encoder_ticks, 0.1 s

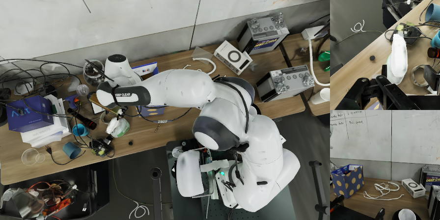R joints 35 39 20 -97 22 128 69, 322 585 314, -43 26 -86, 52 85 0, 62. Camera 74 339 1309, 25 -1 -97, -7 -100 0
2449,2486,2273,945,2294,3501,2828,62

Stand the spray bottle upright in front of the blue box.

2457,2503,2273,942,2294,3524,2827,62
